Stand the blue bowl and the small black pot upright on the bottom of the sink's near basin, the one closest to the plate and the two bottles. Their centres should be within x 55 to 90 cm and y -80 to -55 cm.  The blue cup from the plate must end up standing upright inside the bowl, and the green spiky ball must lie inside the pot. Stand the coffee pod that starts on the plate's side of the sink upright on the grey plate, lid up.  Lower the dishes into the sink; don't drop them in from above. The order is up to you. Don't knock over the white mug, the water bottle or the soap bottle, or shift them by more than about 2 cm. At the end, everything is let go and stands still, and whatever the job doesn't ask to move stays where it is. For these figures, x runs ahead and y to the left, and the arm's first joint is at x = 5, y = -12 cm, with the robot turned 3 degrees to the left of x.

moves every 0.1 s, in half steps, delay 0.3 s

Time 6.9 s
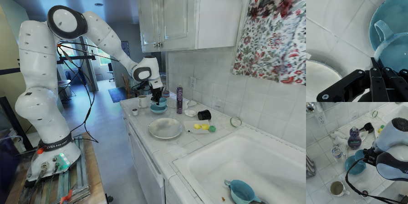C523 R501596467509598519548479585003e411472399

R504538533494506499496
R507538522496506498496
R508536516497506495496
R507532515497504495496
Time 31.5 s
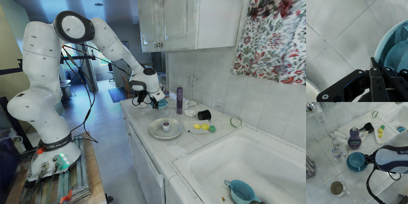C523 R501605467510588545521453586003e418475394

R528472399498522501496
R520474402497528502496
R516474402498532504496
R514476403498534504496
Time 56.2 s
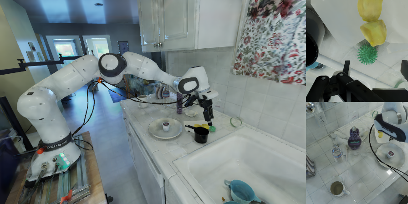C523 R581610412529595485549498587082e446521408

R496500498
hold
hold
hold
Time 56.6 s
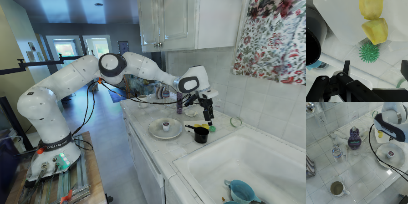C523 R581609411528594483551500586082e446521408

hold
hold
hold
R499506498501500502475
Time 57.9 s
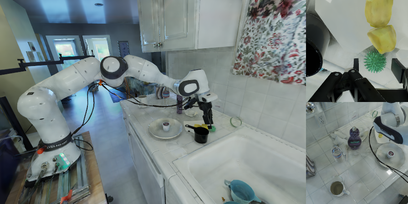C523 R580616409525595481552504585056e447526408

R517508508507498496500
R514502507507500496500
R513502509507500496460
R510502508508500497460
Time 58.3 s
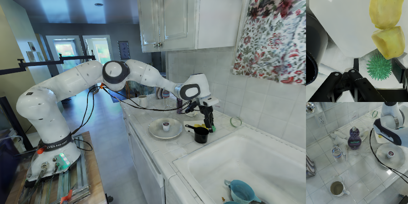C523 R581620408526594480552504586056e448530406

R509502506508500497460
R507502503505500497460
R504500502503498498466
R499500503502498499470
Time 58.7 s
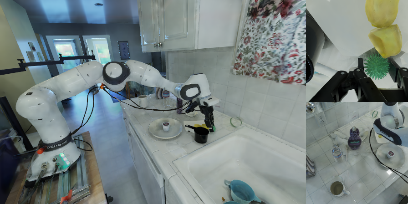C523 R582620408527595481552502586039e449530406

R496486505501498502470
R495470503501498502470
R490446499
R484422494
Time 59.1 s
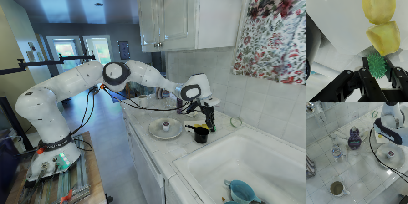C523 R583620409528594483552500585030e449530405

R461420480502498511490
R436426463506498520490
R410440453509498530490
R398448449514498536490
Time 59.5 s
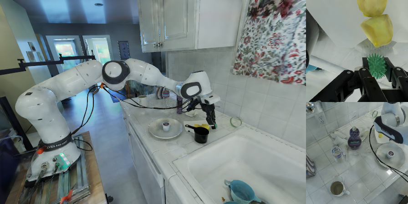C523 R585613409530594484552498585030e448527405

R391456449518498539490
R394462454519498538490
R411472469517496530490
R421478477515496524490
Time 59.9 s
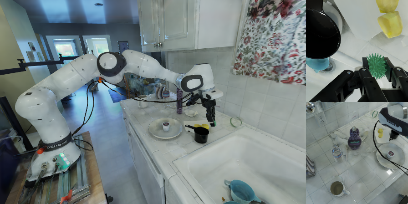C523 R576606401518598488553501585030e447518403

R427482483512496519490
R429484486511496517490
R435482487511496517490
R441482490510496515490
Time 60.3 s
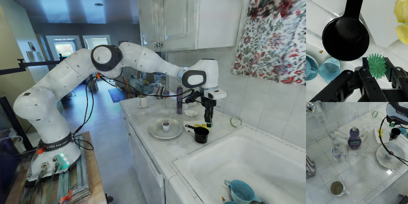C523 R569603396508600494553501585030e446511399

R447484491508498512490
R450486492506498510490
R450488492505498508490
R450488492505496508490
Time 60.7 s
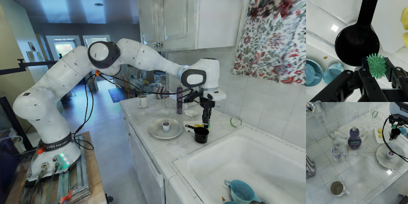C523 R565602394504600497552501585030e445508398

R451488491505496508490
R456488495504496507490
R461488499504498507490
R465488501503498505490
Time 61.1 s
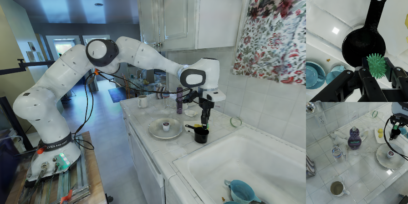C523 R562602392502600498552501585030e444506398

R468488502503498505490
R471488502503498505490
R471488502
R472490501
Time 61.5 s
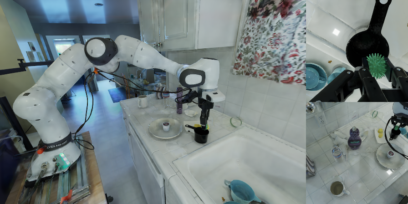C523 R561602392501600498552501585030e443505397

R477494501
R483498499
R492500498
R498502497
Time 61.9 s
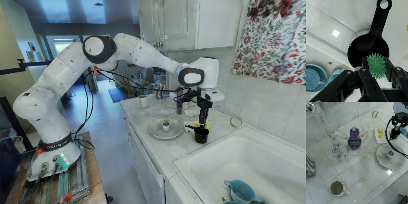C523 R558600392500600500552500586030e442502397

R502502496
R505502497
R506502498
R506500498
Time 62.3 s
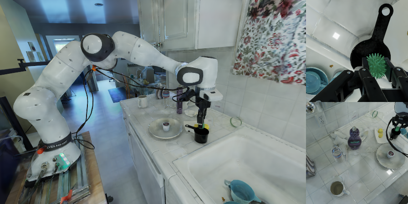C523 R556600392499600500552500586030e441501397

R506500498
R506500498
R506500498
R506500498
R506502498
R506502498
R503504498
R503504498
R503504498
R502504499
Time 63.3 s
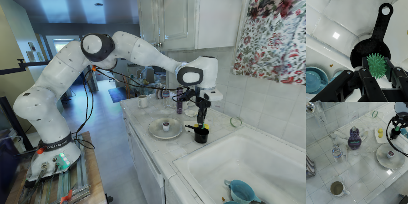C523 R557600392499600500552500586030e441501397

hold
hold
hold
hold
